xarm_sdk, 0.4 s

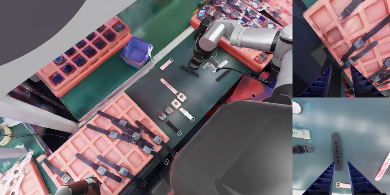R 326 -464 46, -1 1 -100, -19 98 1, 32. L 207 249 167, 0 0 -100, 87 -49 -1, 44. Camera 176 39 862, 24 -23 -94, -70 -71 0
right.set_servo_cartesian([325.9, -464.4, 46.4, 179.4, -0.4, -168.9])
right.set_gripper_position(263)
left.set_servo_cartesian([206.6, 249.1, 166.6, -179.7, -0.1, 61.0])
left.set_gripper_position(361)

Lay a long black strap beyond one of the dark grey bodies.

right.set_servo_cartesian([327.4, -473.7, 38.4, 180.1, 0.2, -168.2])
right.set_gripper_position(274)
left.set_servo_cartesian([206.6, 249.1, 166.6, -179.7, 0.0, 61.0])
left.set_gripper_position(358)
